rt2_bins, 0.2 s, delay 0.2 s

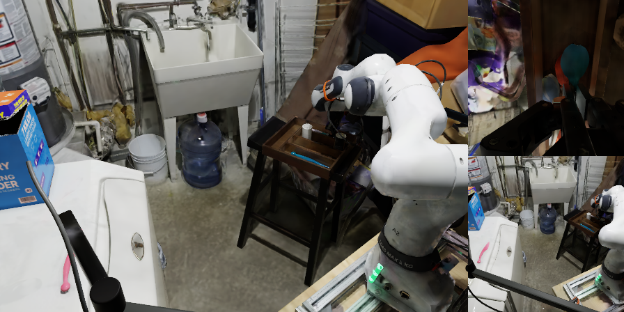R 614 -503 -179, 10 -12 -99, -28 95 -15, 7. Camera -196 648 756, 63 -47 -62, -60 -80 0

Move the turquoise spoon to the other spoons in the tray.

0 128 128 124 128 128 128 254
